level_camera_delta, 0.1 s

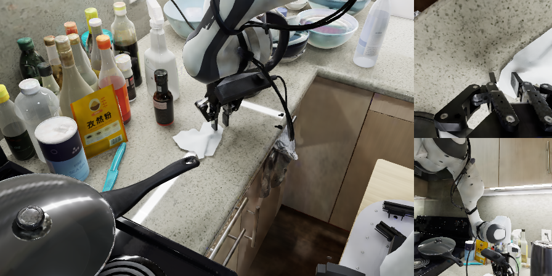R 34 649 762, 1 100 0, -86 0 -51, 30. Camera 669, 0 68 74, 100 0 0

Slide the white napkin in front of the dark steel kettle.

R500509502500497500499
